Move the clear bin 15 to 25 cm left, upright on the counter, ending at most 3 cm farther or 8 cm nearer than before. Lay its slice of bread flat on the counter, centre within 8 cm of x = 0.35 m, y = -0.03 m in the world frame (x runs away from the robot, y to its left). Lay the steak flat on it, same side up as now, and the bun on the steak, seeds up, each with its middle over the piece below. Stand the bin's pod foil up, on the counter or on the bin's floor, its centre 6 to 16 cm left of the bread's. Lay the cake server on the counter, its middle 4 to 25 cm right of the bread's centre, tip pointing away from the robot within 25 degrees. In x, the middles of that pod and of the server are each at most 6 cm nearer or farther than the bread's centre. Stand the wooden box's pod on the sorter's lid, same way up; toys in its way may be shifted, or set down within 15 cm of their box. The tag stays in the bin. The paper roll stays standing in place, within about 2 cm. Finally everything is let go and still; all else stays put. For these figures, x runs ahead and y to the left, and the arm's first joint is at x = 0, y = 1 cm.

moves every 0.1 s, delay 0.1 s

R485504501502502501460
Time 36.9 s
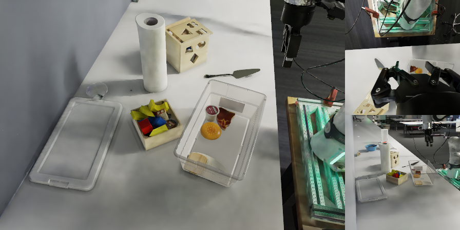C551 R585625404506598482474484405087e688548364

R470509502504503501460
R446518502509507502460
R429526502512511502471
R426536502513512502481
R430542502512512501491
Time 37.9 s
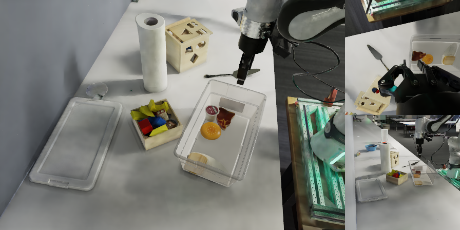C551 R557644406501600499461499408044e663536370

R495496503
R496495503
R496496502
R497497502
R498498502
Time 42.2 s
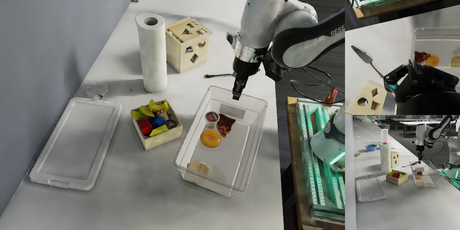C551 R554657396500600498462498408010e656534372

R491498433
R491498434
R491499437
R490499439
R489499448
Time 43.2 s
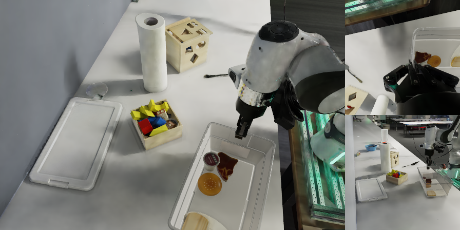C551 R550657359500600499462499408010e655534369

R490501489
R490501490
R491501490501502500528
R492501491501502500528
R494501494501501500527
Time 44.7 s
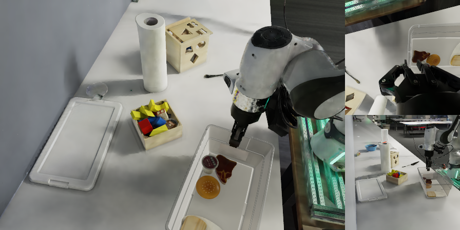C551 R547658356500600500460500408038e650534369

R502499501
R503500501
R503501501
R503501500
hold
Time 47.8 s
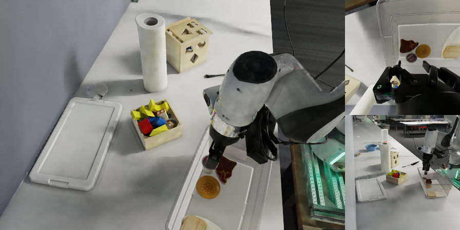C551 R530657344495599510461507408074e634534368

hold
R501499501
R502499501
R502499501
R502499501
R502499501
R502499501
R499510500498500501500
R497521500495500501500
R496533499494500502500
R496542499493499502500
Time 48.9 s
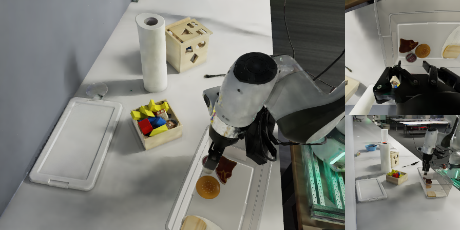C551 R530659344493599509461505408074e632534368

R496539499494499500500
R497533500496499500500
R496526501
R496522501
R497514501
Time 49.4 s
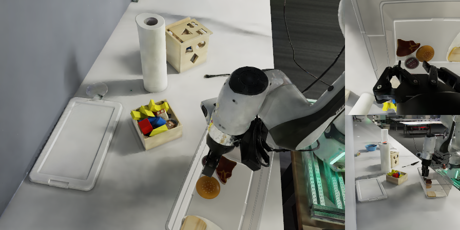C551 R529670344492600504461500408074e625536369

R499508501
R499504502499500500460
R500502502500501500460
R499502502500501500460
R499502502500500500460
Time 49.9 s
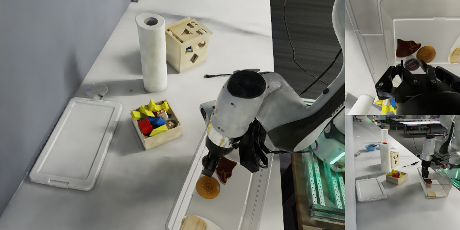C551 R529672344492600504462500408056e623536370

R500502502499500500469
R500503502499500500475
R501491501499500500475
R502479498500500500475
R506454498500497500490
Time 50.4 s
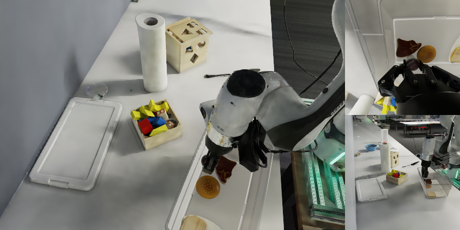C551 R528672344492600504461500408044e624536370

R511431499500495500490
R516425504500493500490
R521428509500492500490
R520452507499493500490
R516473504499495499490
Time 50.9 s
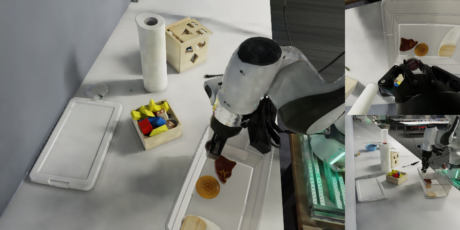C551 R530652346491599504464501407044e638534368

R512491500498496498490
R510499497498497498490
R508501496498497498490
R507500496498497498490
R506498497
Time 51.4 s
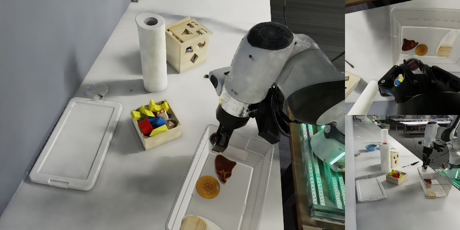C551 R532648347491600504467500406044e645534368

R504498498
R502497499
R501498500
hold
hold
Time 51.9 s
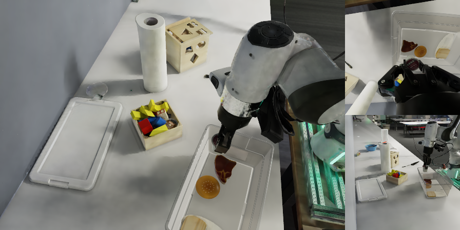C551 R533648346492600502468500405044e646534368

hold
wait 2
R505490508
R509480516500498500490
R521474536500494500490
R532472552500491501490
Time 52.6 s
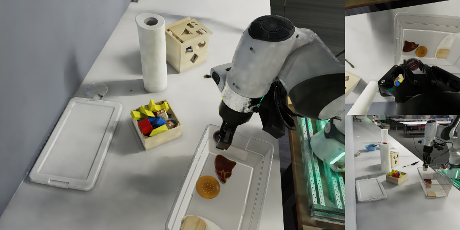C551 R535645349493600502470500405044e649534368

R541485564500488501490
R547498569500487502490
R545524563501486502490
R540544556501485502490
R527562542502486502490
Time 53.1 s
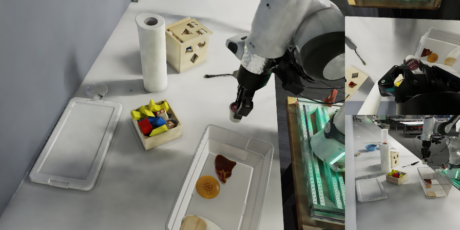C551 R549643371493600499484498401044e665536371

R517573532503487502490
R507566521503491502490
R500557514503494501490
R494541510503497501490
R491529508503498500490
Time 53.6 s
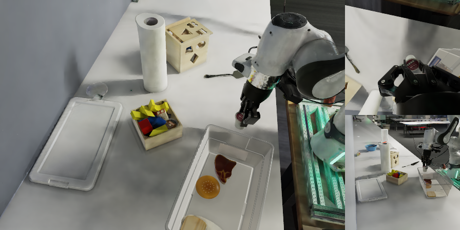C551 R557665379492600498496498400044e661535373

R491522507503499500490
R491518507
R491513507
R492510506
R492506506
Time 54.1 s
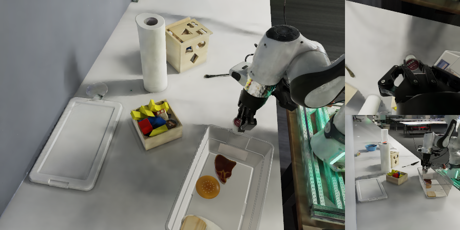C551 R557672380493600498497498400044e653534374

R492505506
R492504506502499501520
R492504506502499501520
R494503505502499501520
R495502504501500501512
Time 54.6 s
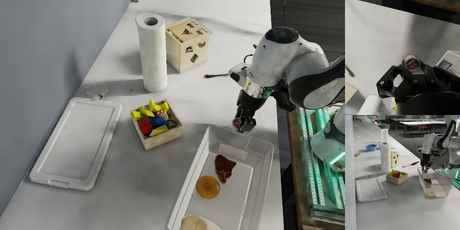C551 R556673381492600499498499400057e651534374

R496501502
R497500500
hold
hold
hold
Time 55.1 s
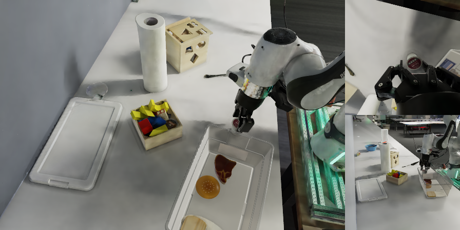C551 R555674381491600500498500400064e650534374

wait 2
R501486500
R501472500
R499449493500498500516
R498430487500496501516
R493426468500493503513
R490429451500490505500
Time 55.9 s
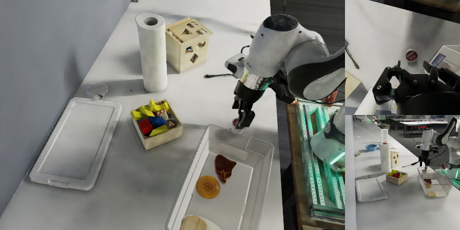C551 R552662380491600500500500400078e657535373

R487446433499488505500
R484461423498488504500
R480477418497488503500
R477488416497488502500
R473499415496488501500
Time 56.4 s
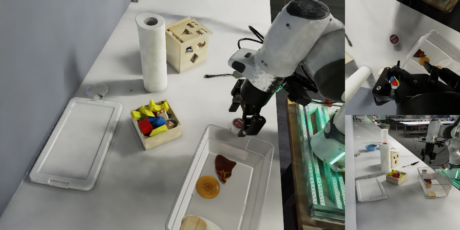C551 R544644357482598500517503401080e665537372

R469506414496488502500
R467514414496488501500
R466519415496488501500
R465525416496489501500
R464529419496490501500
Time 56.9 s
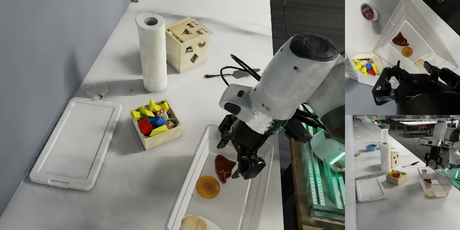C551 R533645327478597494533502406080e649534370

R467535429497492501500
R470539438497494500500
R477537457498496499500
R483533473
R489521485
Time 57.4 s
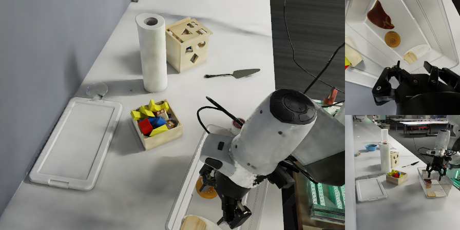C551 R523657305476597490543501410080e626536365

R494510491
R497502495
R498498498
R499498499
hold
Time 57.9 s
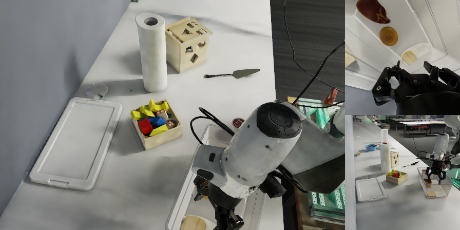C551 R521661303477597489544500410080e619538364

hold
hold
hold
hold
hold
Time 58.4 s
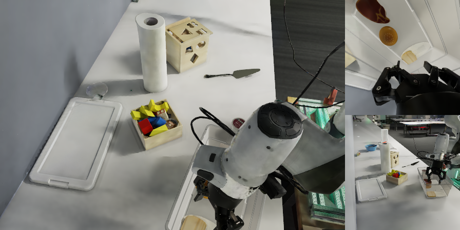C551 R521661302477597489543500410080e618538364

R498511498
R494523496500501500500
R492534494500502500500
R489541491
R488541491498502499500
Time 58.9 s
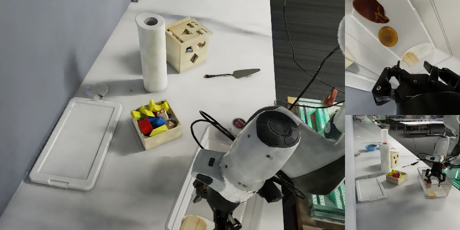C551 R520666303476597491542502409080e615539364

R488538490
R489529491
R490521492
R492517493
R492515494
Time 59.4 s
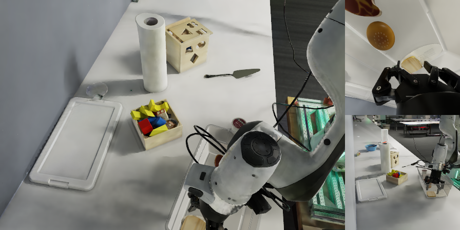C551 R518678301477597490541500409080e604544362

R495509495
R497504496
R498501497
R499502498
R498501497499500501467
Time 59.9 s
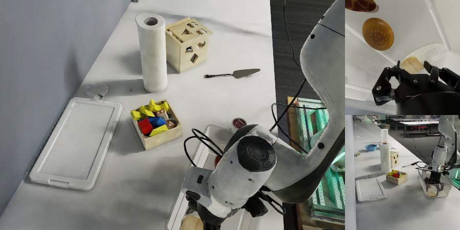C551 R517681300477597490541500409080e602546361

R496501497499500501467
R497501498500500500470
R499503500500500500474
R499503500500500500474
R499503500500500499474
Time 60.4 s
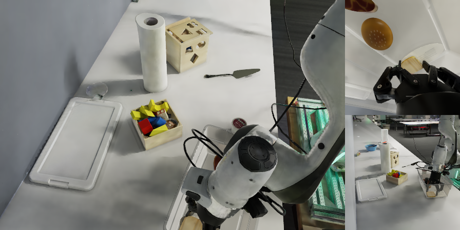C551 R516680300476597490541500409073e602546361

R500494500
R502485501
R507466508
R513449515500498499490
R522437533501496500490
R531435550502495500490
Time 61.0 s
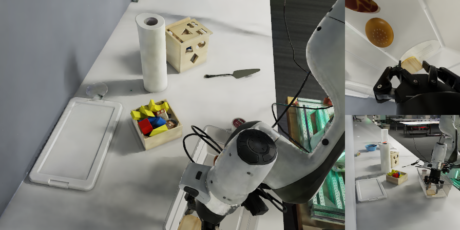C551 R515673300477596488540498408073e607543362

R540443566503495500490
R544451575503494501490
R546461579503493501490
R547468581502493501490
R542476572502494501490
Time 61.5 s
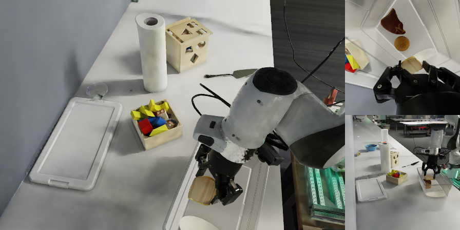C551 R523655320478597487544498410072e631535368

R538481561501494501490
R530487538501495500490
R523492520500496500490
R517495507500497500490
R513497502499497500490
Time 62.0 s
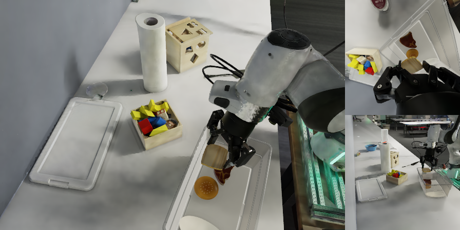C551 R531650338477597489547501412072e647534371

R511498502
R510498502
R509497502
R506497502
R504498502
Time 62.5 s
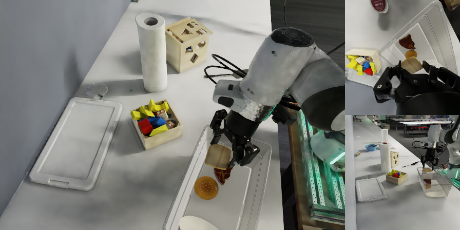C551 R534650338478597487549500413072e649534372

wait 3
R498501499
R498501499
R498501499
R498501499
R498501499
R498501499
R498501499
R502495509
R505490520500499500490
R514489543500497500490
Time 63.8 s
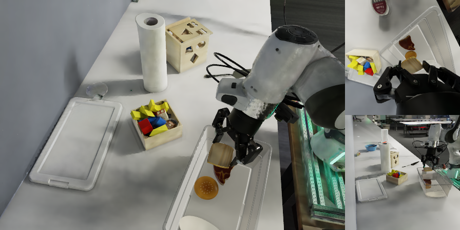C551 R535649339478597487549500413072e652534372

R522488562500496500490
R531493576500495501490
R537498581500494501490
R541505581500492502490
R541509580501491502490
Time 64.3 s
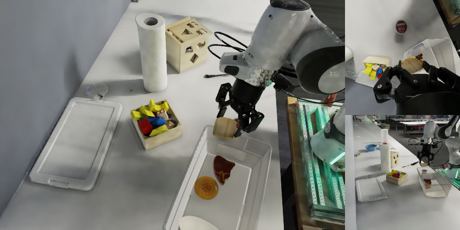C551 R541648363480597485554498416072e661535376

R540516578501491502490
R538520576501491502490
R536529573501491501490
R534536570501491501490
R528548559502492501490
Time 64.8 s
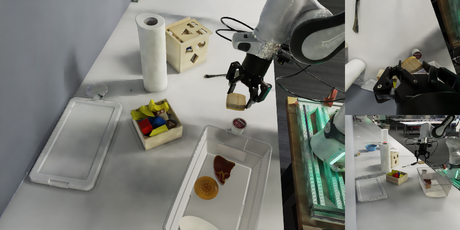C551 R555655392481596482562498421072e668538379

R521559551502493501490
R513560534503495500490
R506556520503496499490
R500542509503497499490
R497531505503498499490
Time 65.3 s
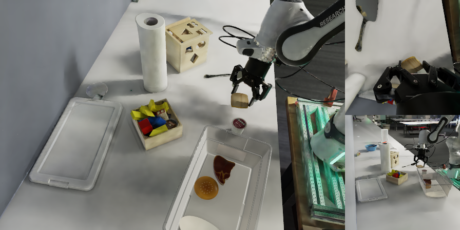C551 R562673407480596481567499426072e658535385

R497523505
R497518505
R496512506
R496507506
R496504506
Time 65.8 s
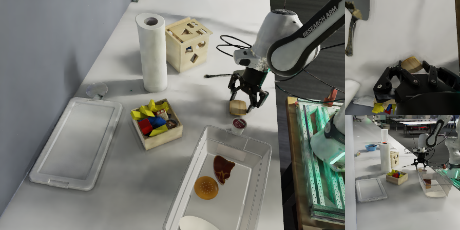C551 R562681406482597481568498426072e648534388

R496502505
R497501505501500501514
R497501505501500501514
R497501504501500501514
R498501502501500500506
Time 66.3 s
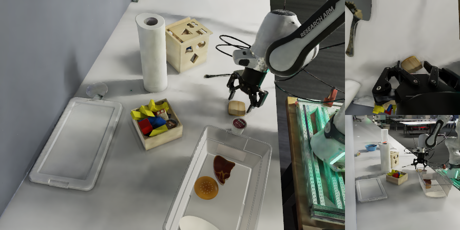C551 R562681407481597482568499426083e646534388

hold
hold
hold
hold
hold
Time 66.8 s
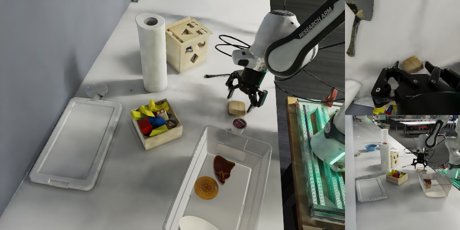C551 R561681408481597483568500427086e646534388

hold
R500485499
R500470499
R496454483501497499500
R493442467501495499500
R489438446504490499500
R488440433506487498500
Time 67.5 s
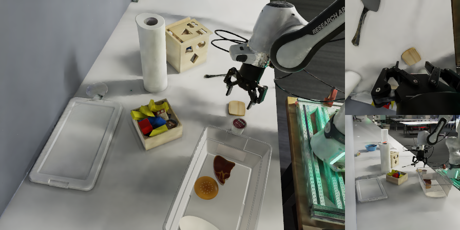C551 R558671403484597484572500431086e654535385

R488447425508484497500
R487454422510483496500
R485462420511482496500
R483468420512481496500
R480479420512482496500
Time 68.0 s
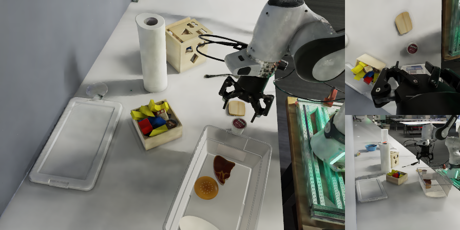C551 R550653372489599490587504450086e663536380

R477489421512483496500
R478511436510487496500
R479529450509490496500
R484538474507495496500
R487539490505498498500
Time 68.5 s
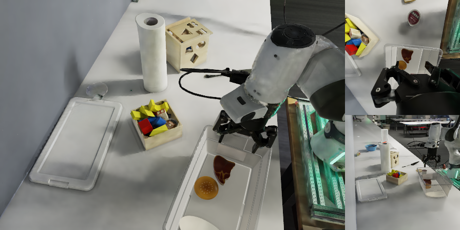C551 R544652344492600499595507471086e652534376

R491526499503500499500
R494513502
R496503503
R497498504
R498497504
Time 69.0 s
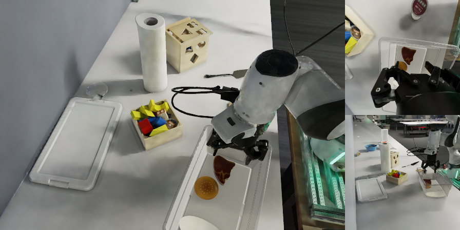C551 R541661342494600500596506473086e641533373

R499498504
R500499504
R501499503
R501499502
hold
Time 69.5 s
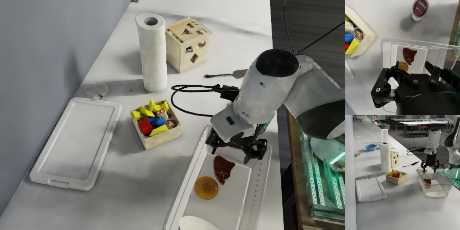C551 R540660342493600502596507472086e641533373

hold
hold
hold
hold
hold
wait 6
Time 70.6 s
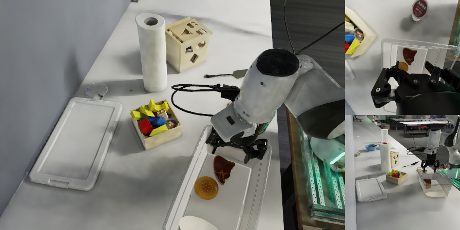C551 R541660343493600502596507472086e641533373

hold
R499515500500502499500
R497528500500504499500
R496542500500506500500
R493551499500506500500
R493550498499504500500
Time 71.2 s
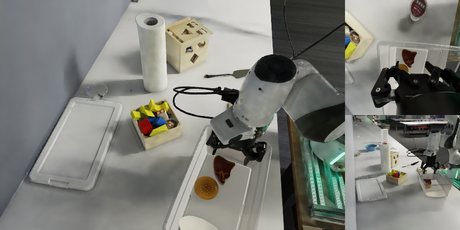C551 R541665343494600503594507468086e638534372

R492544497
R492536497
R492530497
R493519497
R494511497
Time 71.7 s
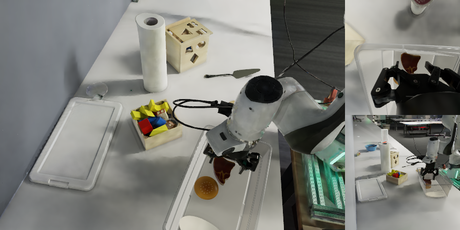C551 R541678344495600503594506466086e627535370

R494506497500501501460
R494504498500501501460
R494504497499500501460
R495504497499500501464
R499507497499500500474
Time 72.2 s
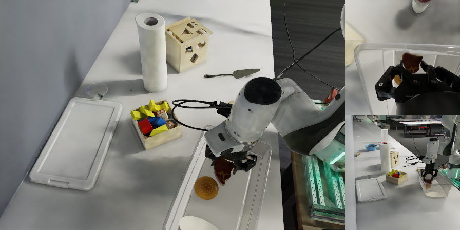C551 R540678344494600503593507465058e626535370

R501510498500500499484
R502503498500500499494
R503495497
R504476496500502499500
R504456495500504499500
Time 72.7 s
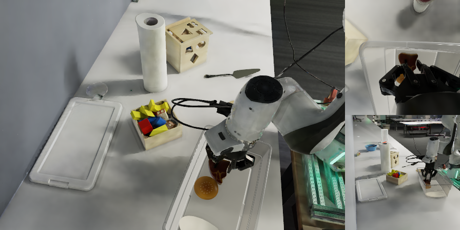C551 R539676343493600503593508465036e628535370

R503436498499508500500
R504423501498510501500
R509422511498512501500
R514426520498513501500
R516443527498513501500
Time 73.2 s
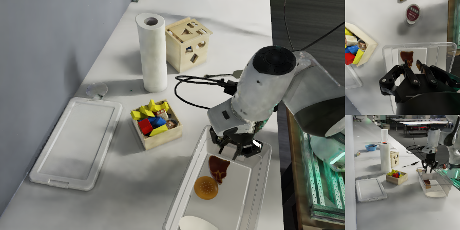C551 R540656345495600505590507456036e643533373

R515459530498511501500
R511477520497508501500
R508490510497505500500
R505497501497502500500
R503499497
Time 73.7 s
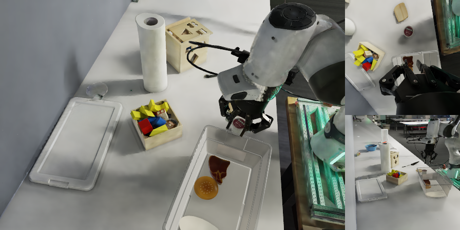C551 R544643355494600506584508447036e657535376

R502499497
R501498496
R501498497
R501498498
R501499498
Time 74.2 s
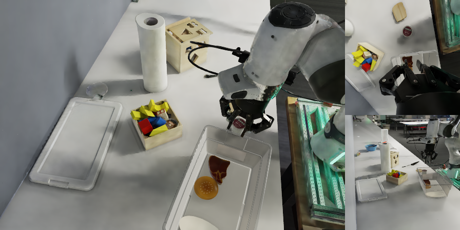C551 R545643354495600505583507445036e658535376

R501499498
hold
hold
hold
hold
